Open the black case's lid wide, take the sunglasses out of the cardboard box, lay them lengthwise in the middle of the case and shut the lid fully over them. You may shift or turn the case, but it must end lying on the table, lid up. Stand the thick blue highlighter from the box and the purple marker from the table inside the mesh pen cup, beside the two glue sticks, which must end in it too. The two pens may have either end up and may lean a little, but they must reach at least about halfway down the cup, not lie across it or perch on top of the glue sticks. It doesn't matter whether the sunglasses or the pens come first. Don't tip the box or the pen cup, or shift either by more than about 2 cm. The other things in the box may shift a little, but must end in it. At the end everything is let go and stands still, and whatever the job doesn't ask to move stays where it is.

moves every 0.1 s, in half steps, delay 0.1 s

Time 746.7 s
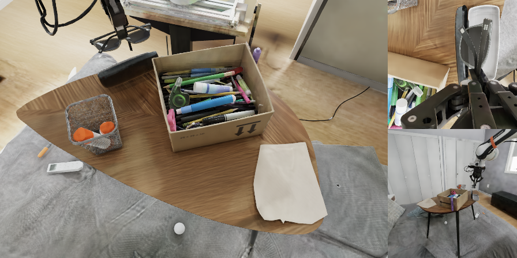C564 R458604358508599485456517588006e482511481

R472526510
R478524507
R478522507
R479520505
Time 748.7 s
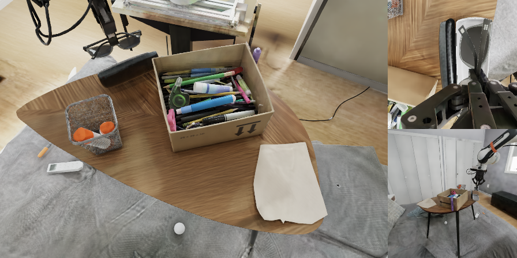C564 R451610360508599485454517587006e481512479

hold
hold
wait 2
R506520503500496503494
R511540502497494506494
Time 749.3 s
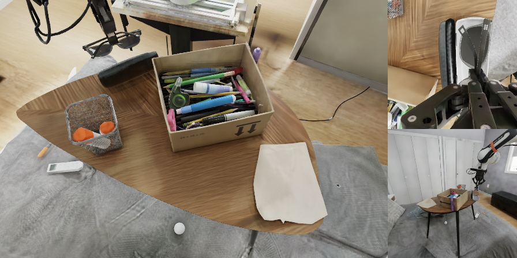C564 R451610360508598485454517587006e481511479

R514560502497490509494
R514574502498488511494
R509572503499490510494
R501568499499492510494
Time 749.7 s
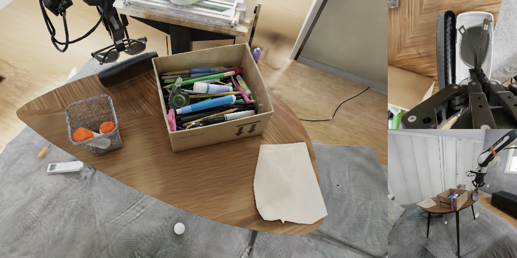C564 R454618361507598484451518585006e482512479

R496564496500494508494
R493560493500496506494
R493556493500496506494
R494554492
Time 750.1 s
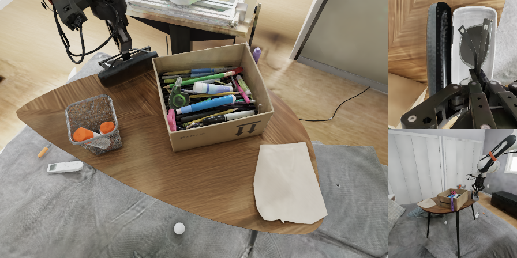C564 R454627362505598483449517584006e482512476

R495538490
R497524489
R498514487
R498508487
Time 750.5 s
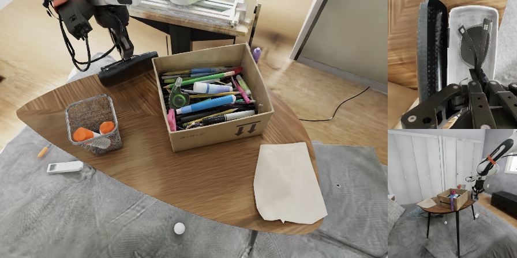C564 R454631362504599484449516584006e482513474

R498506490
R497506492
R495506493500500500514
R495504493500500500514
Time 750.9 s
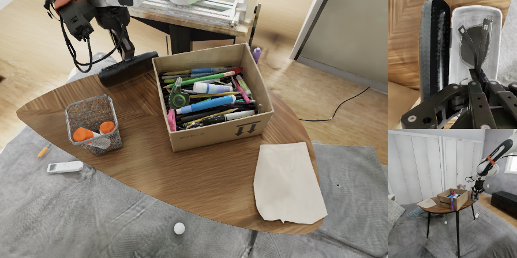C564 R454632362504598483448516584006e482513473

R495500493500500500513
R497498494
hold
hold
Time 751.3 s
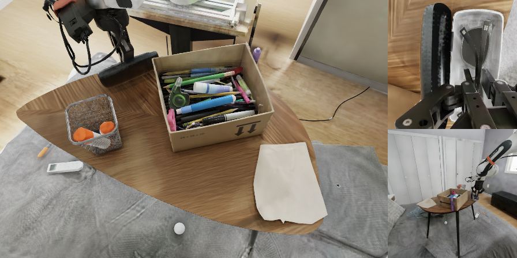C564 R454632361504598483448516584019e482513472

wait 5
R502480504
R500462503
R502428504
R502400507
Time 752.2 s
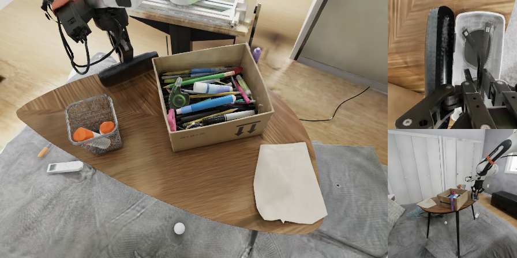C564 R454631360504598483448517584019e482513473

R506386497504502498500
R509384487508506497500
R510408477511510497500
R512434470511512497500
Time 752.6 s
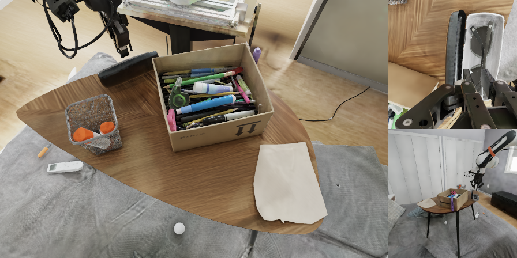C564 R455615358507598484447518583019e482512477

R505466477510510498526
R499490486507510501526
R495504493507508501523
R496506499506508503514
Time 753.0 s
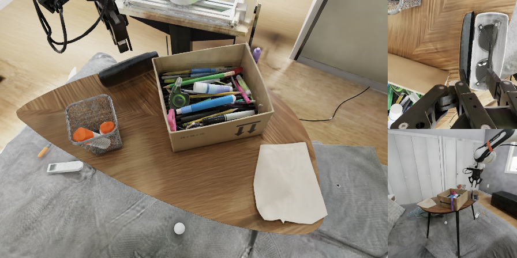C564 R457608354508599486449516584036e482512475

R496504502504508501505
R496500502504508501500
R497498503503506503500
R496498502
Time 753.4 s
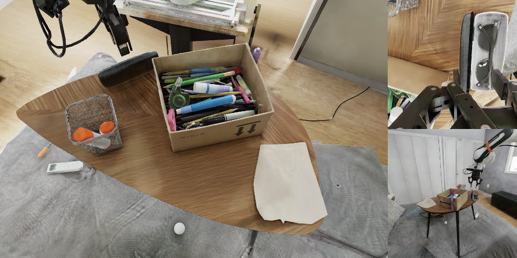C564 R457609354508599487451515586046e482513474

R496500502
hold
hold
hold
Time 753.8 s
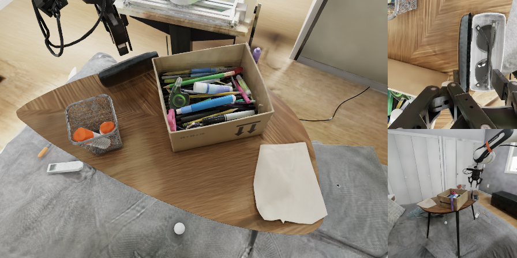C564 R456609354507599488452514587046e482513474

hold
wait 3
R504504496506498503500
R510510490513498507500
R516518480525500512500
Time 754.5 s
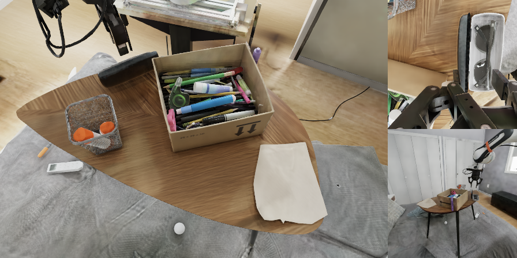C564 R456609355506599490452512587046e483513473

R521524468533500517500
R518544465532500519500
R514562464529500519500
R505568474519500512500
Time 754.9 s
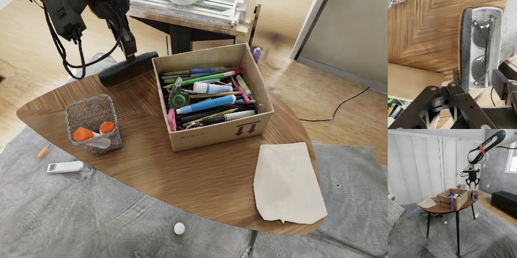C564 R460613353498600504451496587046e484516465

R497564486512500505500
R493540493
R493516493
R493498493
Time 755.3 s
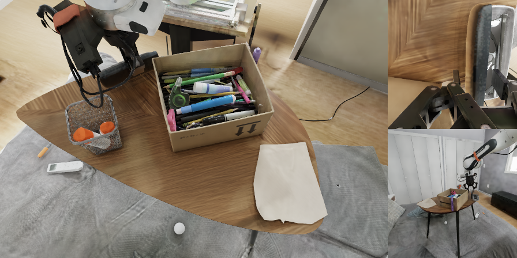C564 R461623351495599512451487586046e485520456

R494494492
R494494495497500500460
R496496496497500500460
R497498497497500500460
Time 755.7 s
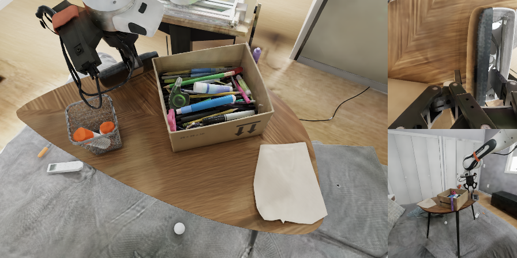C564 R460623351495599512451487586038e485520456

R499500499497500500467
R499500499497500500476
R500500500497500500483
R500500500499500499484
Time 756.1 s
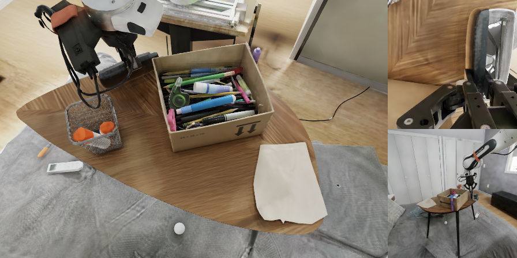C564 R460622350494599511451487587016e485520456

R501500501500500500484
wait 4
R500500506491500495490
R499498507484500491490
R496496516472500483490
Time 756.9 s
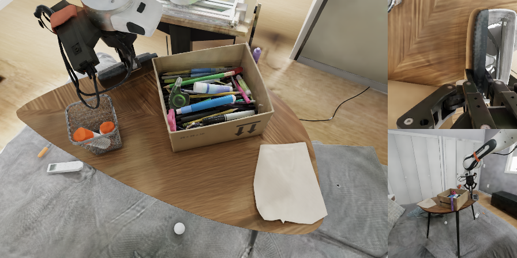C564 R459623350495599509452489587016e485520457

R495492526464498477490
R494492533458496472490
R494492538455496472490
R497494541454496471490
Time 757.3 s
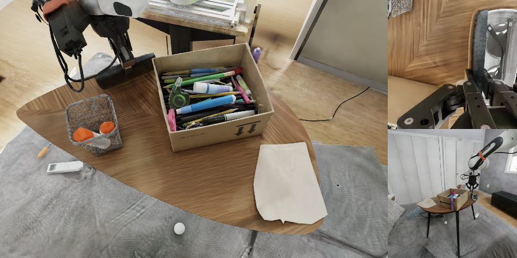C564 R458622350504600491453510587015e483516465

R497496541452496472490
R502498540455496475490
R501498537458496478490
R504498531471496484490
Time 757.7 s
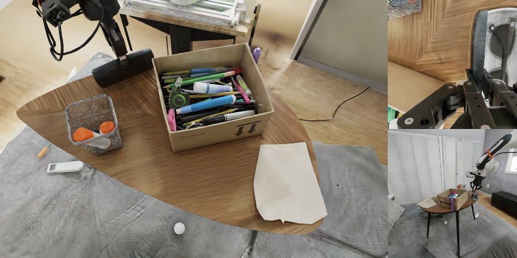C564 R456622353518593468456537582015e481513475

R507498522484496491490
R509498514493496496527
R509498505496496499527
R509498503496496499527
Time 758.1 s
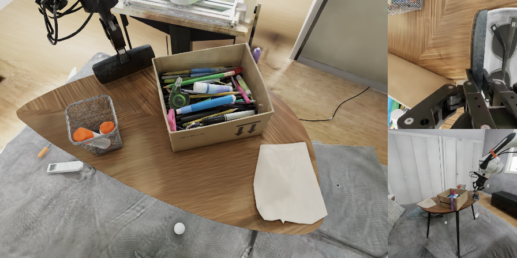C564 R455622356522589460458546579019e481511479

R508498500496496499518
R506496500499496499509
R503496500
hold
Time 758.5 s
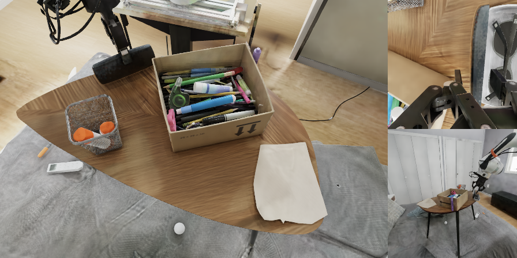C564 R456622356523588459458547578042e481511480

hold
hold
hold
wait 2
R503516497506496503500
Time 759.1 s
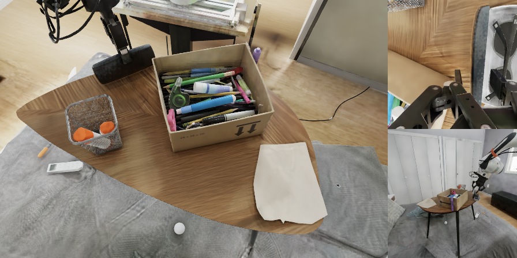C564 R456621356523588459458547578042e481511480

R503532494510498507500
R500532494510498507500
R495528493509502505500
R486522503513506507500
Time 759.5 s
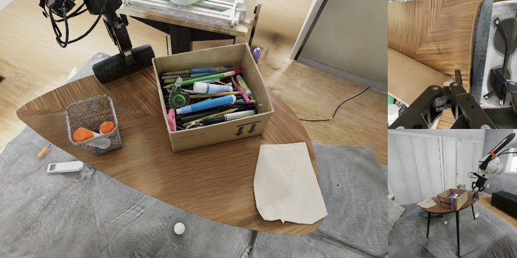C564 R458624357523589462454545577042e481511479

R475516515516506509500
R470516527523508510500
R469518534526512510500
R471514528523512510500
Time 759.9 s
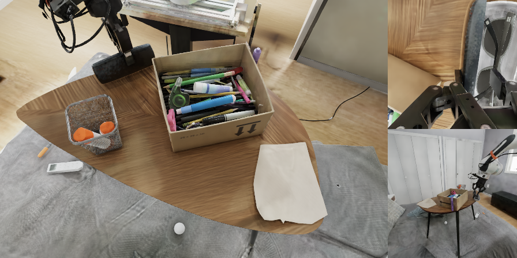C564 R456626360519593468450537578042e481512478

R475516524522514509500
R480516519522514509500
R481516515519514509500
R482516511517514508500
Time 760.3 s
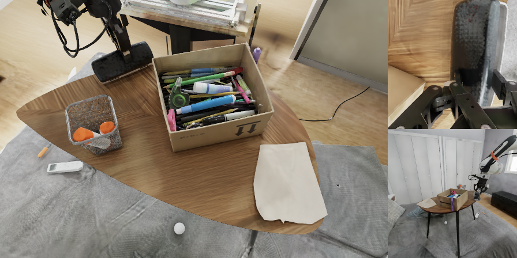C564 R454628364515596477448528581042e481512478

R483518506516512506500
R485522502514512508500
R484524499516512509500
R484522496514514508500
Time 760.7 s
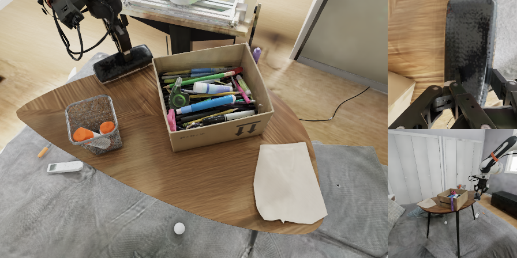C564 R453630367512598482447522582042e481512478

R488518492510514507500
R490512488507514504500
R491510489506512503500
R491510489506512503500
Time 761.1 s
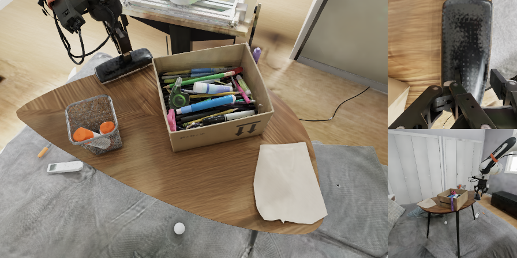C564 R452631367511598485447519583042e481512477

R491510489504512504500
R493510490504512504500
R495510493503510503500
R497512497503508500500
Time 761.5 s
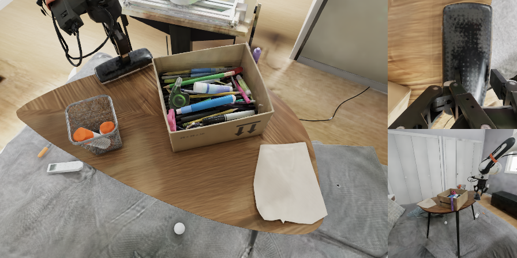C564 R451631366509599486449517584042e481512476

R500512500
R500512503
R500512503
R500512503
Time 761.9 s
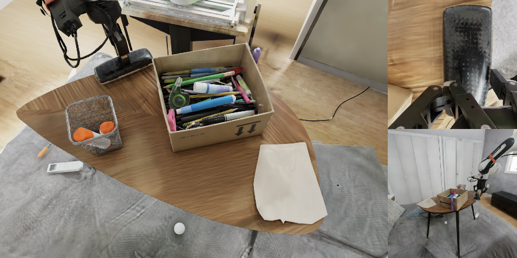C564 R451631366508599486450516585042e481513475

R500512503
R500478503
R502444504
R515402495500506506500
R531366488498510511500
R556350478495514520500
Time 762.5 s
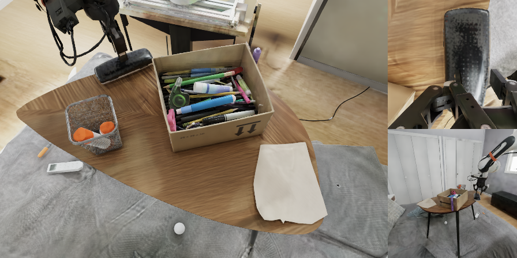C564 R451625365506599488451513586042e481512476

R577350473494518524500
R589384471494518524500
R591416470494516521500
R585442467495516517500
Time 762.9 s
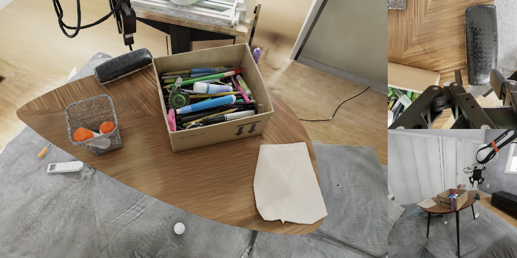C564 R461606360493599487456509589042e484511483

R554466480498512511500
R554478474496510510500
R560488468498510511500
R575490460496512513500
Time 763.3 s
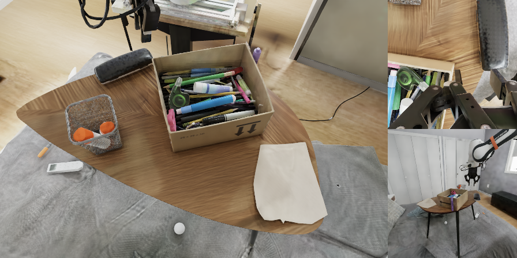C564 R471601356484598486460507592042e486511482

R564492466497508509500
R567492463497508509500
R566490461498510511500
R576490456496512513500
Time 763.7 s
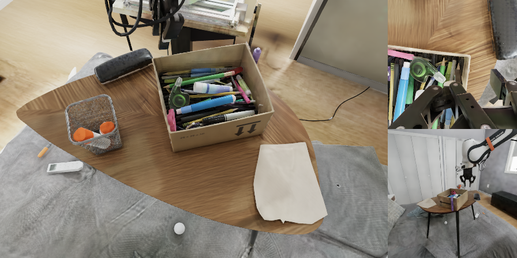C564 R481601351478597486464505593042e489512477

R564490464497508509500
R568492462497508509500
R568490459498508511500
R579488453496510513500
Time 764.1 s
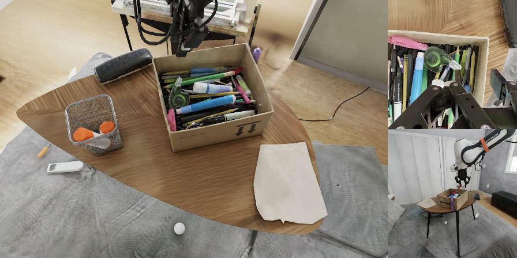C564 R491601346471595487467503594042e492514470

R565490462497508509500
R569492461497508509500
R572490458497510509500
R582488453498510511500
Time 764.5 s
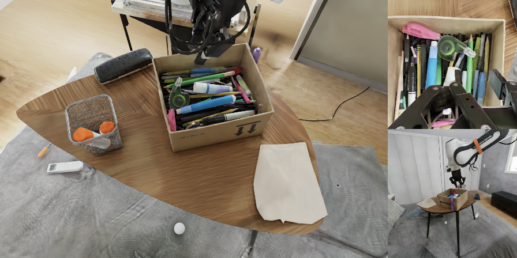C564 R501601341465593488471501596042e495517463

R566490461497508509500
R568492459497508509500
R561492461497508509500
R559490462497508509500
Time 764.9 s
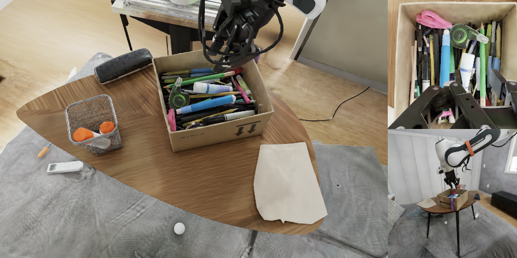C564 R510601336458590489474500597042e500522456

R558490467497506506500
R550490470497504503500
R542490476497504503500
R533490479
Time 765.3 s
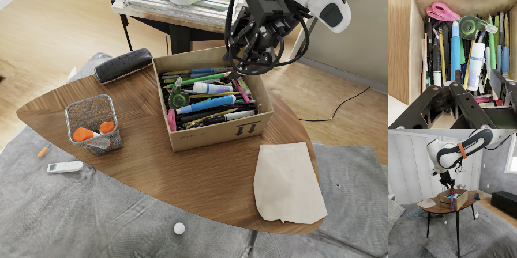C564 R517601332454588490477499597042e505526450

R530490482499504501500
R529490483
R529490486497502500500
R529490486497502500500
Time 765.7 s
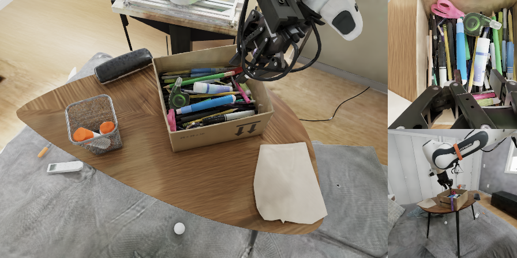C564 R520601330452587490479499598042e507530446

R526490489
R521490492
R517490494
R511490497
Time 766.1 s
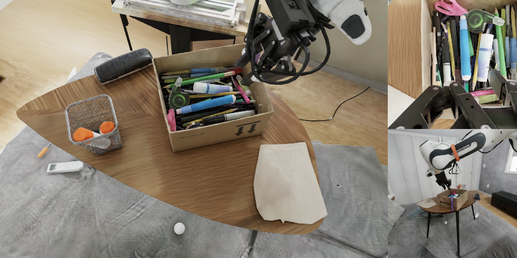C564 R523601329451587490479499598042e509532445

R510490498
R508490500
R510490501
R510490501
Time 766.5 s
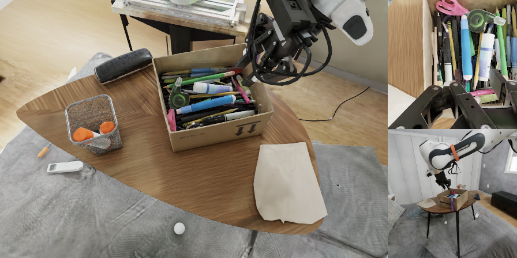C564 R523601328451587490479499598042e509532444

R507494501
R503496503
hold
hold
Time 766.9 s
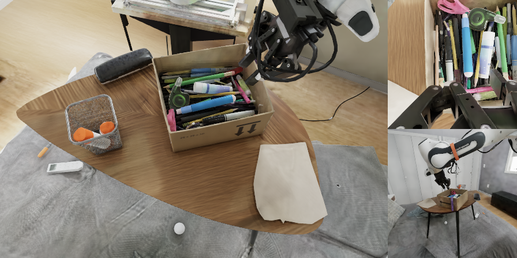C564 R525600328452587490479500598042e509532444

hold
R489524500500500500486
R480548501500500500486
R472574498500498500489
R469594496
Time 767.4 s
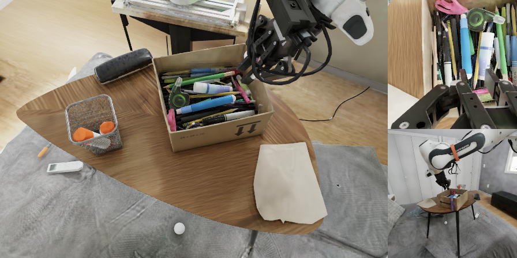C564 R523603328451587491480499598028e509532444

R472586495
R474580495
R480574495
R483568495
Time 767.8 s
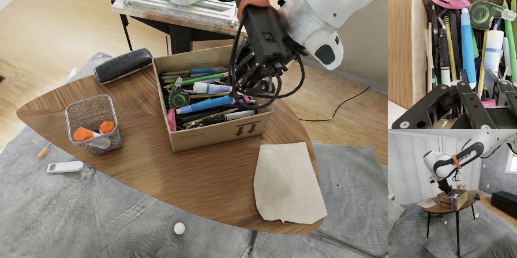C564 R519615328451587492480498598027e507533443

R484566494
R488546495
R491528495
R497512494
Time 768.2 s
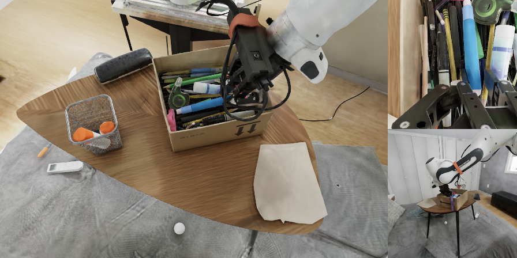C564 R517623328451587492480498598027e506534441

R497506494
R498504493
R497504497
R497504500499498501472
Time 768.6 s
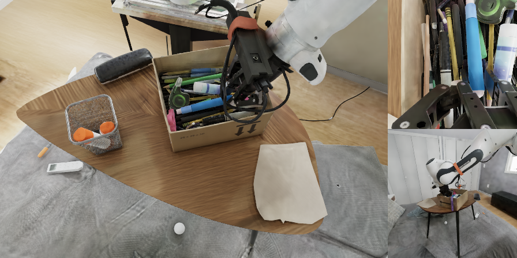C564 R517624327452587490479499598027e506534441

R494502503499498501472
R496504504500500500476
R497504506500500500483
R500500506500500500483
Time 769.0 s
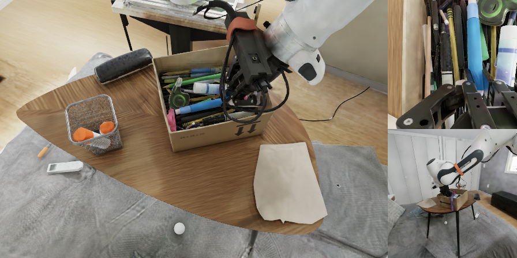C564 R516624327452587489478500598017e506534442

R502498504501500501483
R502498504
R502498504
R502498504
hold
R503476503
R504454504
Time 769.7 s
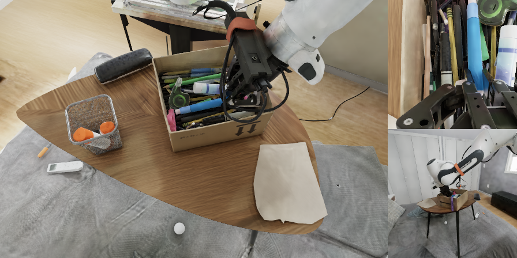C564 R516624327452587489478500598017e506533442

R509420503500502497490
R511392500500504494490
R515362498498506490490
R521346498501506487490
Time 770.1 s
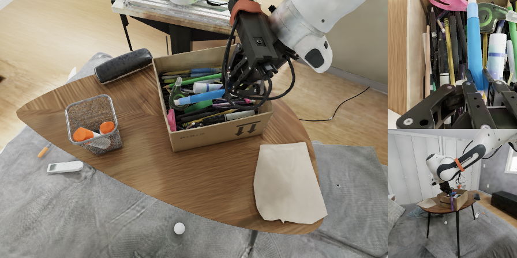C564 R516615328451586489480501598017e506531444

R504346493499510477490
R487352485497514470490
R458388475496520461490
R435420467494522456490
